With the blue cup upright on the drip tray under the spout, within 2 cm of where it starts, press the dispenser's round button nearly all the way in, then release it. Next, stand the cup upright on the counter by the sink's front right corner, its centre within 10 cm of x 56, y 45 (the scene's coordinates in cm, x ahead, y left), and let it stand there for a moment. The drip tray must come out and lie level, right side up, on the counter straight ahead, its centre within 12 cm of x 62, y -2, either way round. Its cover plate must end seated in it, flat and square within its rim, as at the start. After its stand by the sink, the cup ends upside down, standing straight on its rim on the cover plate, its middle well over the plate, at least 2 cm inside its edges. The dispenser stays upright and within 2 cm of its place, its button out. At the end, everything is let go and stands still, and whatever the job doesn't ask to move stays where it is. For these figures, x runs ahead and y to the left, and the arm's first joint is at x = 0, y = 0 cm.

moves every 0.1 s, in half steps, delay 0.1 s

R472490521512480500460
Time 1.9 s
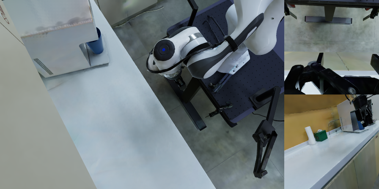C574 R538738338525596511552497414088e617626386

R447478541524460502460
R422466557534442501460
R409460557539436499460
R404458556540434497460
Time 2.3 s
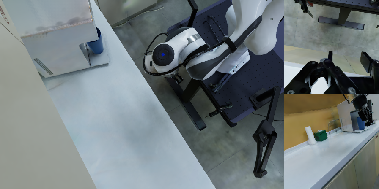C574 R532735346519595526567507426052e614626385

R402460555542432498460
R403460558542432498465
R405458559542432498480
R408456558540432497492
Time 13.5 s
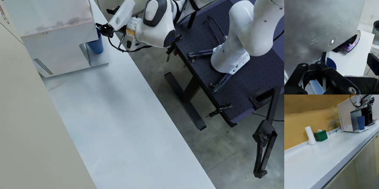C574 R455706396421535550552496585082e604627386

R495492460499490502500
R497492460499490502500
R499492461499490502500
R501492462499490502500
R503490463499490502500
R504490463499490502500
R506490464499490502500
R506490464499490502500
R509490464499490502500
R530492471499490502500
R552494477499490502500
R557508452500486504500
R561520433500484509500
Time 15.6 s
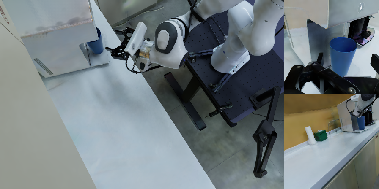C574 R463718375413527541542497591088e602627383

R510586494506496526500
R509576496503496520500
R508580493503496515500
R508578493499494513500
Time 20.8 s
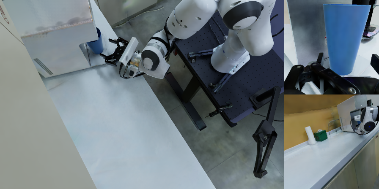C574 R449749386411512544544499590088e569642371

R444514519
R454514513
R457514511
R462512506
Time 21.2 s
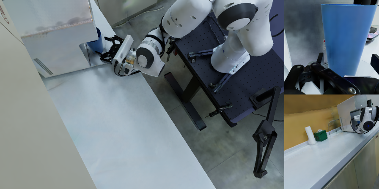C574 R443750389411512545545499589088e566644371

R467510506
R467510506
R467510506
R469510506
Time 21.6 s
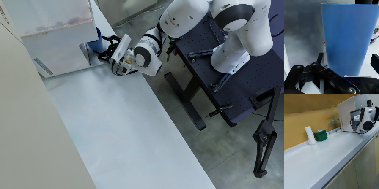C574 R441750390411512545545499589088e565645371

R471510507
R471510507
R475510504
R478510502
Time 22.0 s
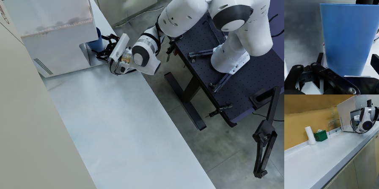C574 R439750391411512545545499589088e564646372

R481510501
R482510499
R485508498
R489506499
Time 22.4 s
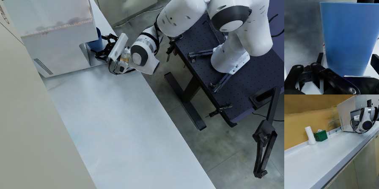C574 R437750391411512544545499590088e563646372

R495504497
hold
R502498497
R502496497
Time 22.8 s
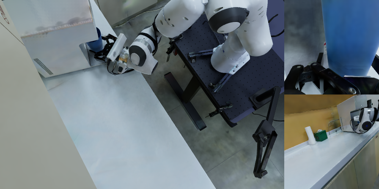C574 R436751392411513544544498590088e562647371

R504496497
R504496497
R503498499
R504498500
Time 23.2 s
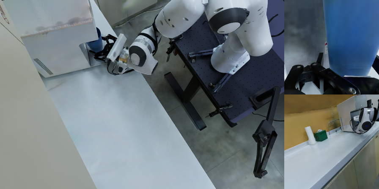C574 R436751391411513544544498590088e562647371

R503498502
R503498502
R503498502
R504498500
R504498500
R504498500
R504498500
R504498500
R504498500
R504498500
R504498500
R504498500499502502460
R504498500499502502460
R504498500499502502460
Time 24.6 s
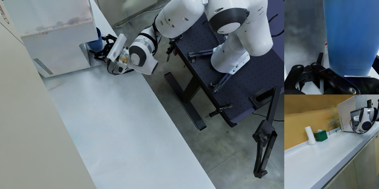C574 R436751391411513544544498590080e562647371

R503498502499502502460
R503498502499502502460
R502498501499502502460
hold
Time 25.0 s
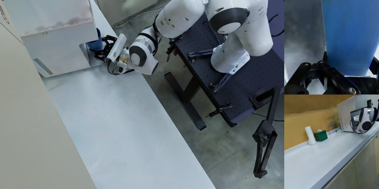C574 R436751391411513544544498590072e562647371

hold
hold
hold
R500488500
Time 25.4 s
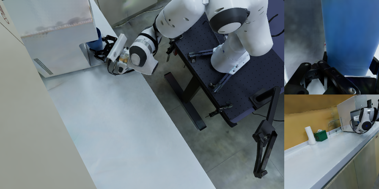C574 R436751391411512545545499589072e562647371

R500478500
R506478494
R514480492
R537490475
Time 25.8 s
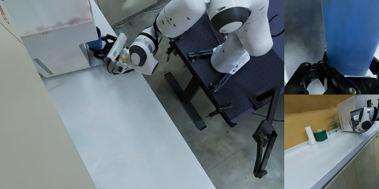C574 R436749391411512545545500589072e563646371

R557494461
R588496433504492497490
R614492411504484497490
R625490391504476497490
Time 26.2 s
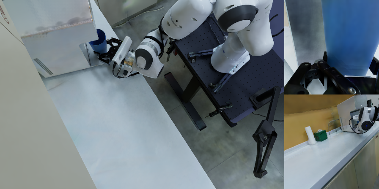C574 R444749384411512543544500590072e568643370

R628486382501474498490
R616482370500470500490
R605482362500468500490
R594484358499466502490
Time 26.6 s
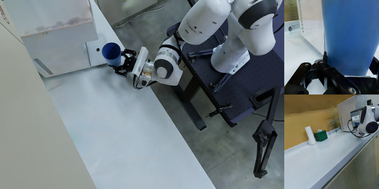C574 R463749365406513531531499595072e578637368

R588486355499466502490
R585488353499464502490
R583490352499464502490
R582488349499466502490
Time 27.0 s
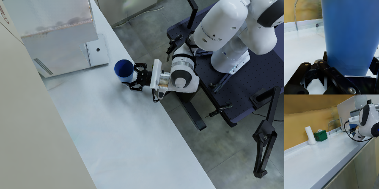C574 R477748343402513514514499599072e585634366

R582488349499466502490
R582488349499466502490
R582488349499466502490
R582488349499468502490
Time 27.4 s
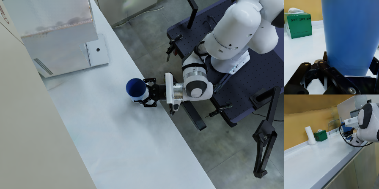C574 R490748320401513496496499600072e590633363

R582490349500468500490
R583490347502468501490
R580490345502468501490
R577490342503468502490
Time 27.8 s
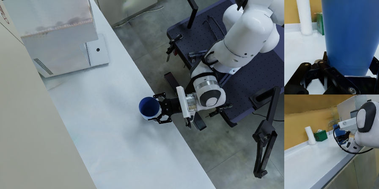C574 R504748298403513479478500598072e594633360

R573492337503468502490
R572498331504468500490
R572506327504466500490
R572514323505466498490
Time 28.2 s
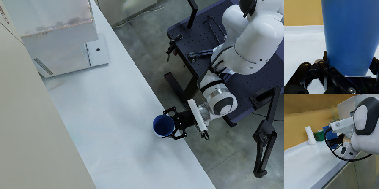C574 R518744277408511463463501593072e597633357

R572520318505464498490
R568522322506466497490
R565524328506466497490
R558526340505470498490
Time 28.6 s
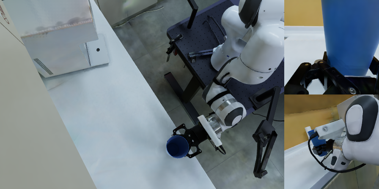C574 R531743256415510448448501586072e597636351

R554528351505472498490
R545540367505478498490
R540552380507482499490
R529564399507486499490
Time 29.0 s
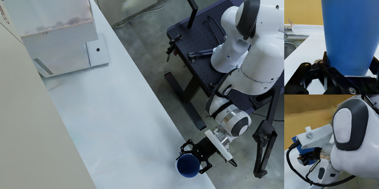C574 R540745239422510439439501579072e596639345

R520572415505490498490
R508564433504494500490
R500554447
R496542459
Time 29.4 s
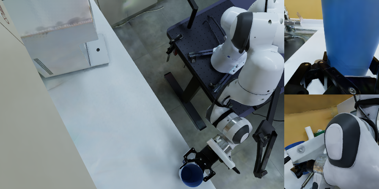C574 R545752231424513437436501577072e593644338

R493536464503496504490
R494526467503496504490
R493518468
R495514468
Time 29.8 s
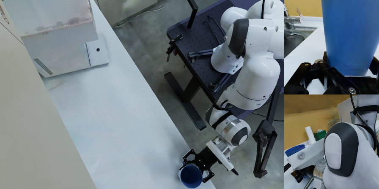C574 R545756230423513437436500577072e592647335

R494512469502494501490
R494512469503494502490
R494512469
R493514475
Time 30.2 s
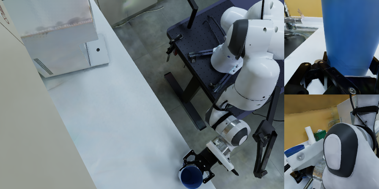C574 R545756229424512436436500576072e592648335

R492516482
R494514490
R497506496
R499502502
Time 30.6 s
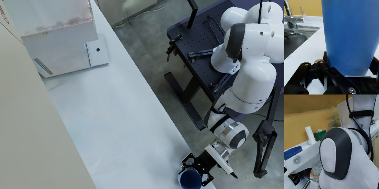C574 R544757226425512435435498576072e590650333

R502502505
R501502507
R501502507
R501502507
R501502507
R501502507501500498516
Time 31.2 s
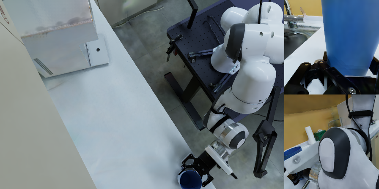C574 R544757225425512435434498575072e590650333

R501502507499500497516
R501502507498502499516
R501500507498502499513
R503494504
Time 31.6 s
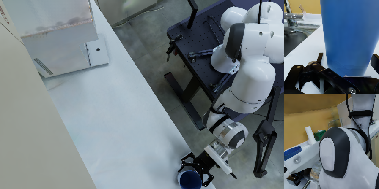C574 R544759226425514435434498575088e590650333

R504492500
R503490499
R503490499
R500492500
